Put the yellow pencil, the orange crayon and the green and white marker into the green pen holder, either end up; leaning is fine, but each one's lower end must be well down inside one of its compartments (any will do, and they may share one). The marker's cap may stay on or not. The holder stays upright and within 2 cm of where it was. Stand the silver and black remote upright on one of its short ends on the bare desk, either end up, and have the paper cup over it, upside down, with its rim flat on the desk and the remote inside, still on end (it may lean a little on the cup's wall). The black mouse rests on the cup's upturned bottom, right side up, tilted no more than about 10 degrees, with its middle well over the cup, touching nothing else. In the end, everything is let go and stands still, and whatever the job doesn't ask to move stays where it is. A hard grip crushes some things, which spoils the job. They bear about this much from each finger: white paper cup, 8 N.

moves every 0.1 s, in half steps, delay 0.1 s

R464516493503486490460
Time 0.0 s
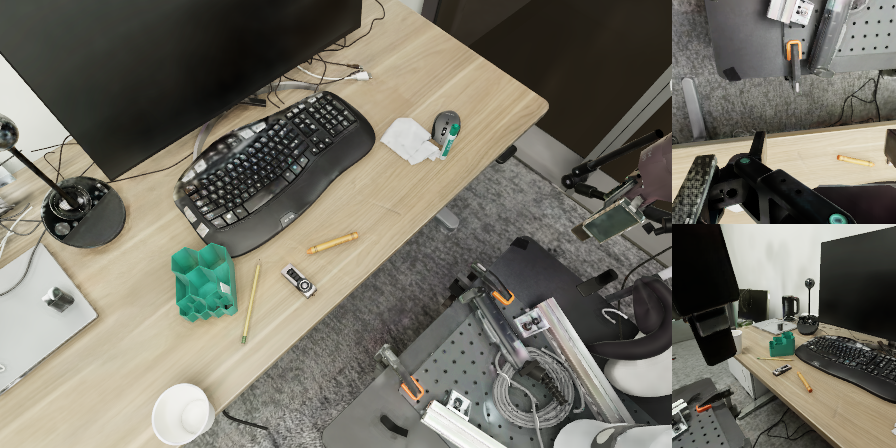C564 R591634316482598503425489435088e639548200

R427532487505470480460
R383550482510452471463
R357564480513442461473
R347572479515436459483
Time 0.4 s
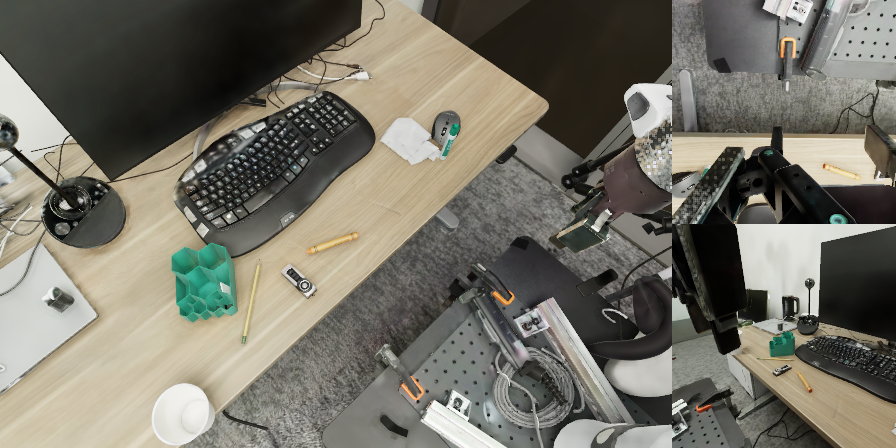C564 R580638313489599504435496424060e638546204

R343574483515434457493
R343576485513430459500
R340574488513428459500
R336570494511428461500
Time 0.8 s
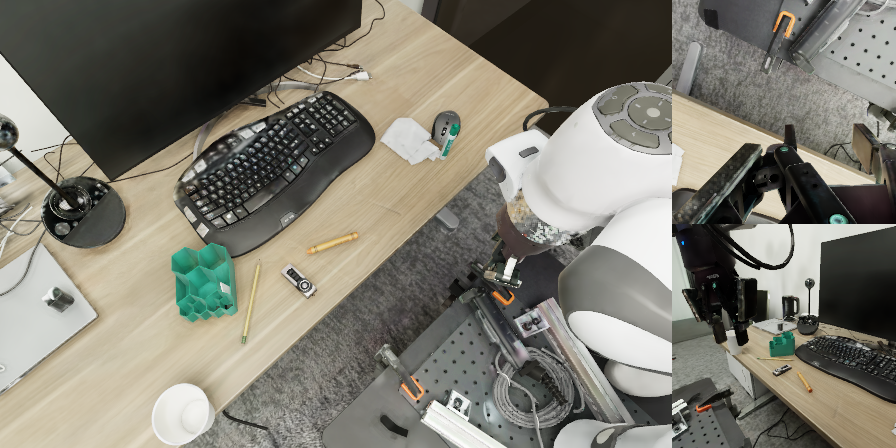C564 R558648307506599511467512407048e629538218

R330568496511426463500
R326568495509426465500
R324570495508424467500
R322572495506422468500
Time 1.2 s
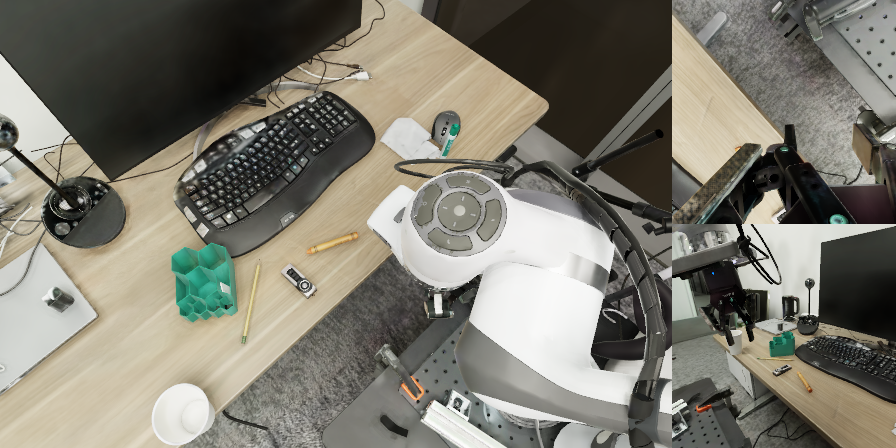C564 R535658303518596522507521403048e611534233

R322574495504420470500
R322574495504418470500
R322574493502418472500
R320572491502418472500
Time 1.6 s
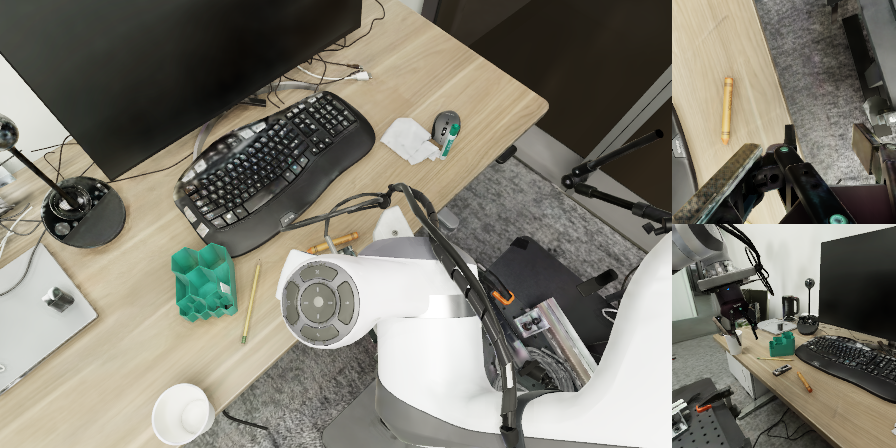C564 R512668300521592534548521415048e590536246

R320572491502418474500
R322570491502418474500
R322570491502418474500
R324568489502418474500
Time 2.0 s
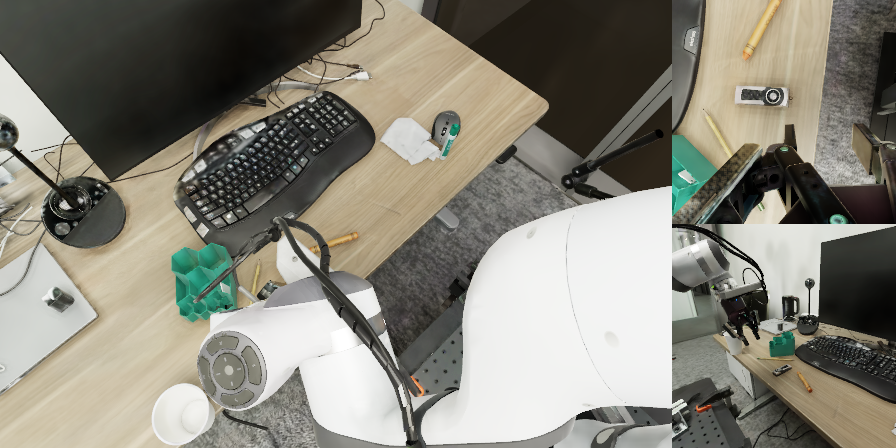C564 R488678296514590542581514442048e571545254

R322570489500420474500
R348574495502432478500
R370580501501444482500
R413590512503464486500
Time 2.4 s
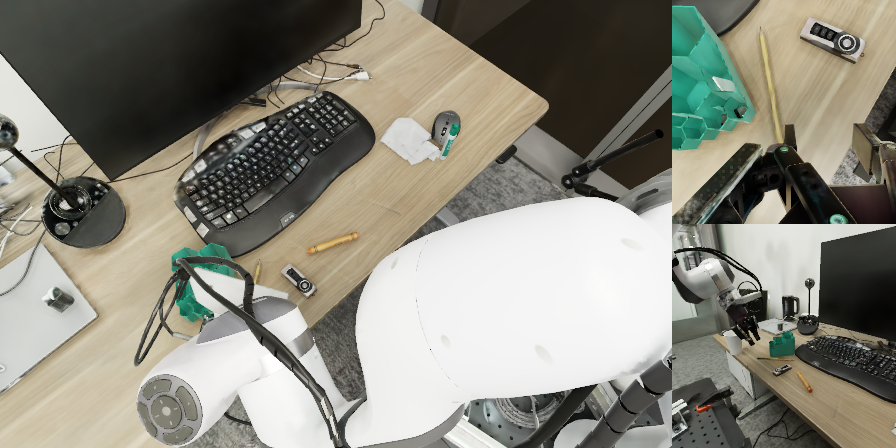C564 R466688292507589546597504477048e556556259

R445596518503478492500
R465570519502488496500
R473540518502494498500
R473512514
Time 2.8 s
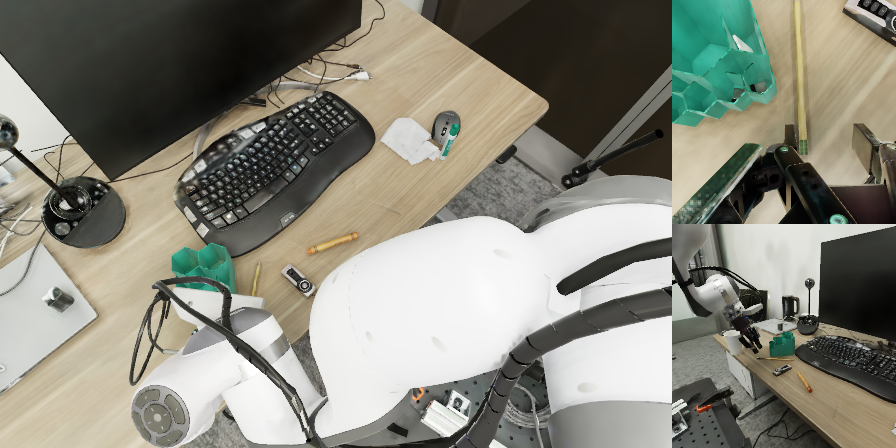C564 R460701293507588546599499488048e548566262

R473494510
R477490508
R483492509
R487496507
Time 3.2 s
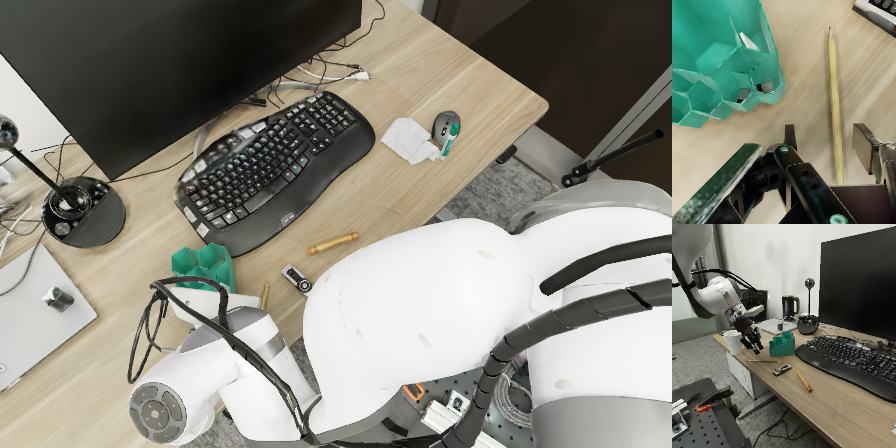C564 R458702293506588546599500488048e546568262

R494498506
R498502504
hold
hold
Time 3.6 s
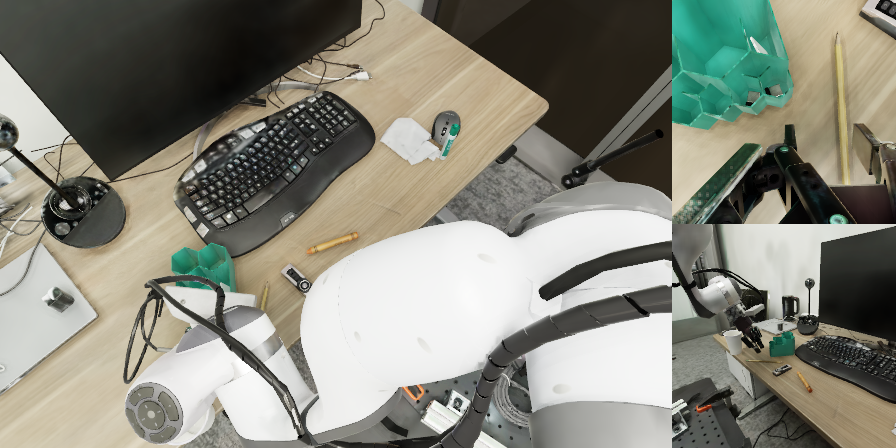C564 R457701294505588547599500489048e546568262

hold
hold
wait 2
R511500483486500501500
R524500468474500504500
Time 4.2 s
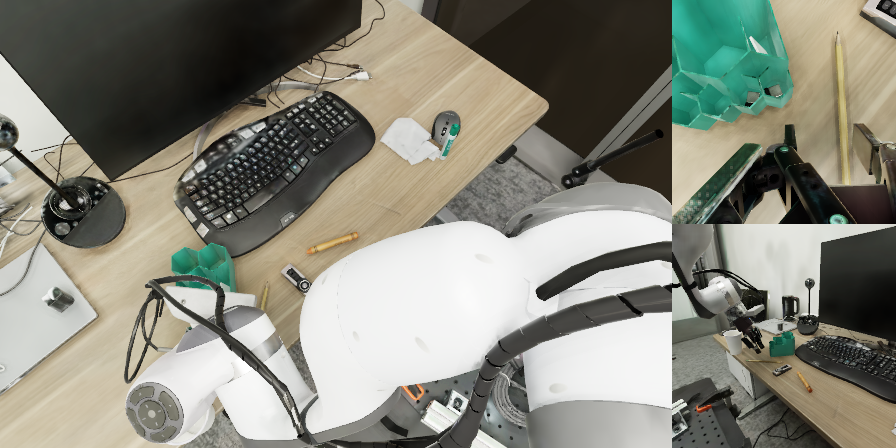C564 R457702294505588547599500490048e546569262

R537502455462500505500
R552500448454500505500
R551492460464500503500
R542484471478500502500
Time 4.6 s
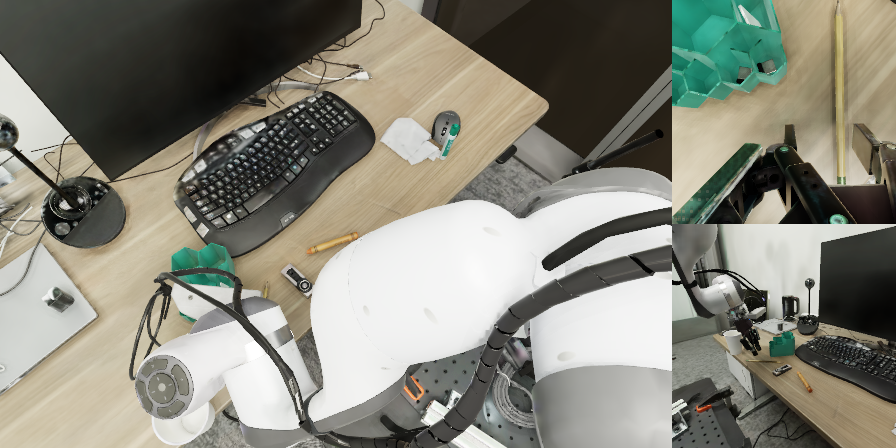C564 R459704290504594534600500490048e548568266

R532480476488500501500
R526482474492500501500
R522482476492502501500
R522484479494502502500
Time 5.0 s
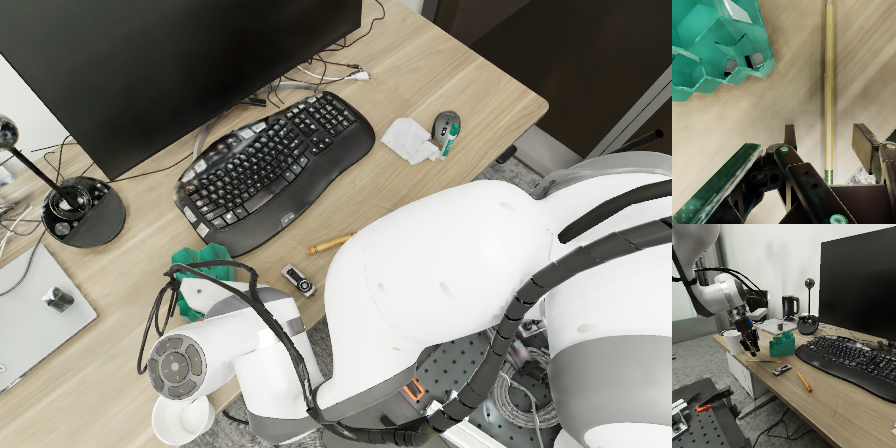C564 R461704289503596529600500491048e551566268

R521484487
R519490493
R512494497
R506500498
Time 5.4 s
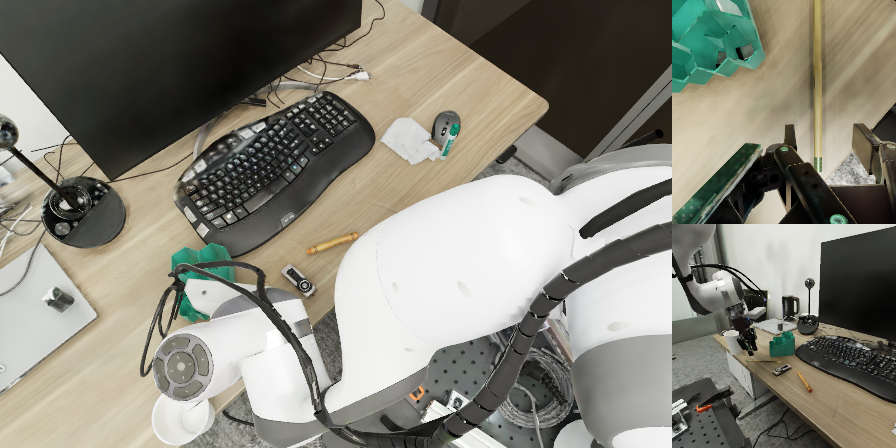C564 R463702287502596527599500490048e553564268

hold
R496504500
R494504500
R494504502
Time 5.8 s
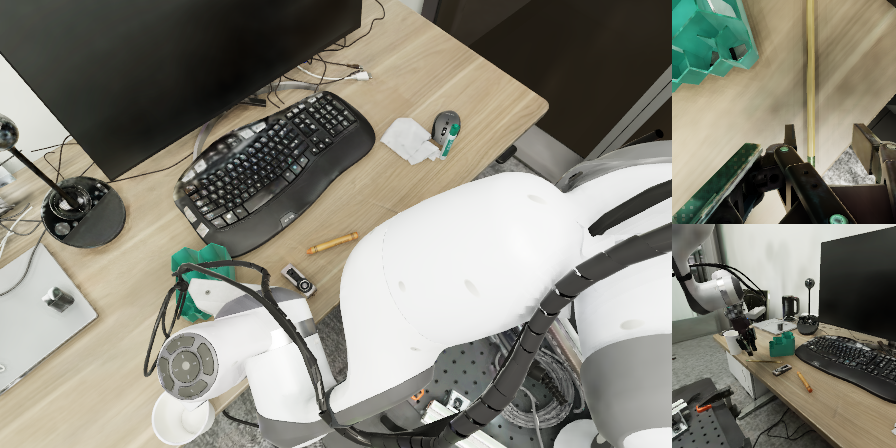C564 R464702287502596526599500490048e553563268

R494504502
R494504502
R494504502
R494504502
R494504502
R494504502
R494504502
R494504502
R494504502
R496504500
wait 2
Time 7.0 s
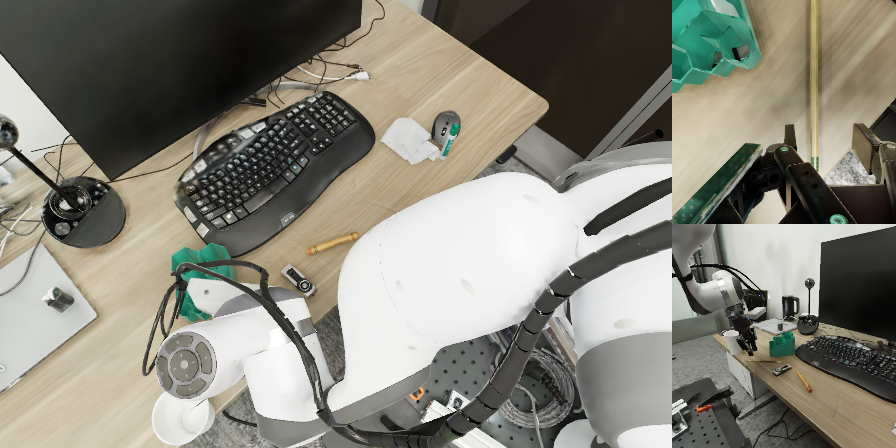C564 R463702287502596526599500490048e553564268

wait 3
R498502500
R496508500
R496510500
R496514502
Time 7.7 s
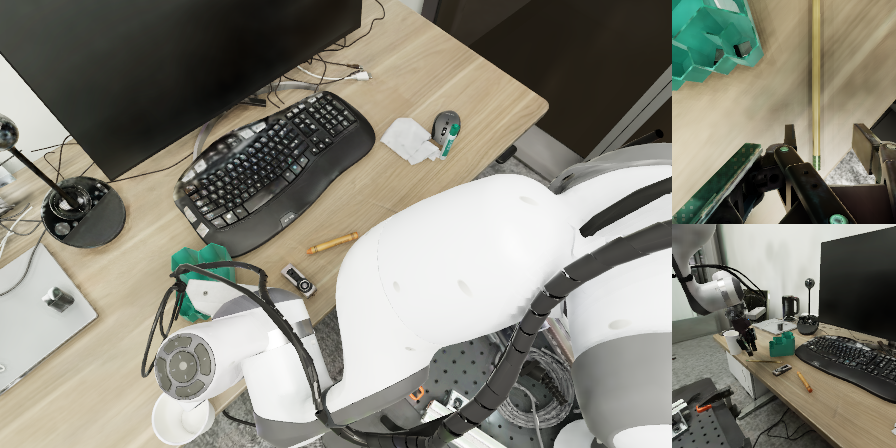C564 R463703286502597526599500490048e553564268

R494518504
R496516506
R496516506
R497518508
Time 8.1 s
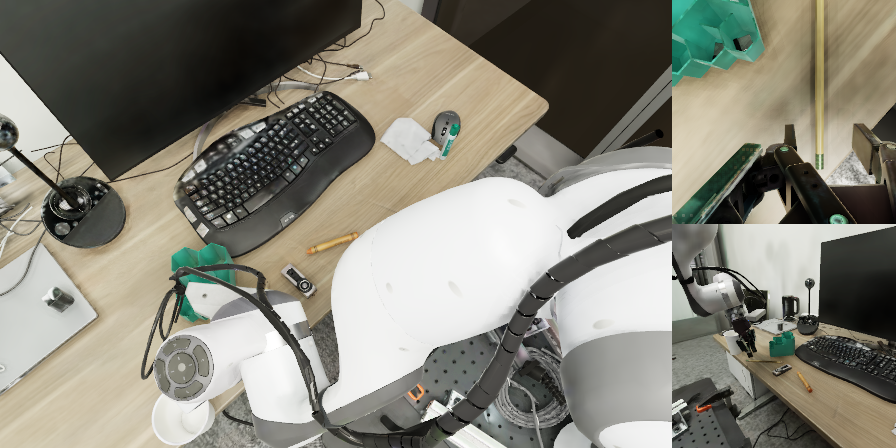C564 R462705286503597525599500490048e552566268

R497518510
R499520510
R499520512
R499520512
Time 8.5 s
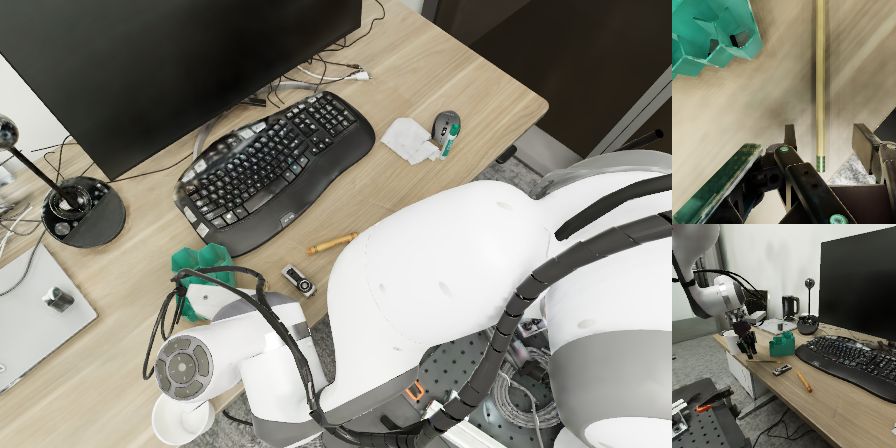C564 R463707286503597525599499490048e551567269

R497520512
R497520512
R497520512
R497520510
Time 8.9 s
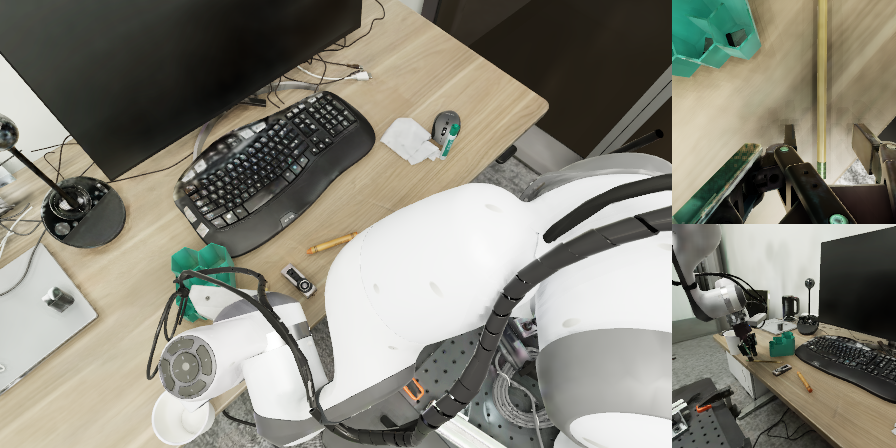C564 R463709286503597525600499490048e550568269

R497520510
R497520510
R497518510
R497518508
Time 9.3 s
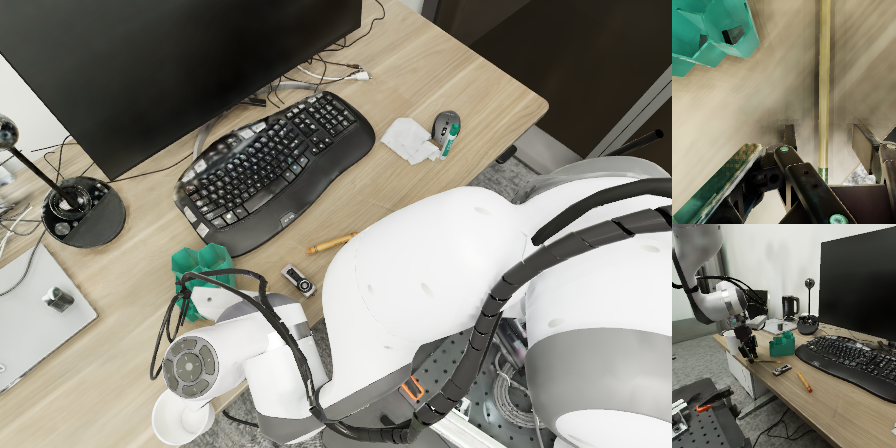C564 R463712286503597525600499491048e549570269

R497516508
R497520508
R497524508
R500500500500500500500
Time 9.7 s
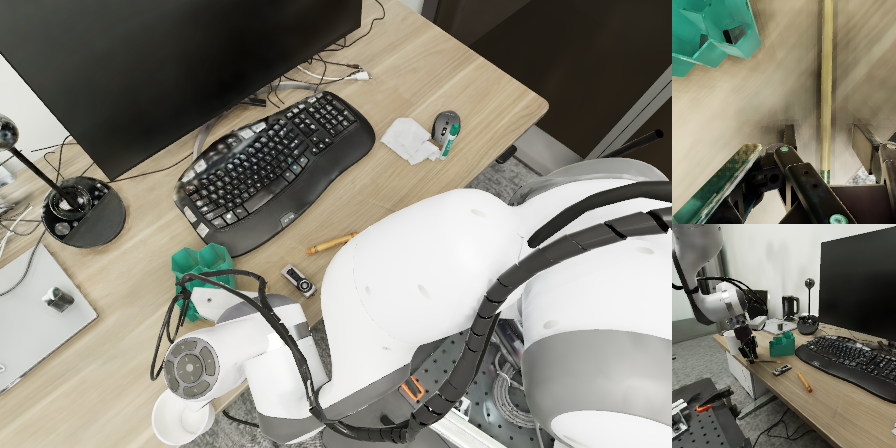C564 R463712286503597525600499491048e548570269

hold
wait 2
R500500500500500500460
R500500500500500500460
R502500500500500500460
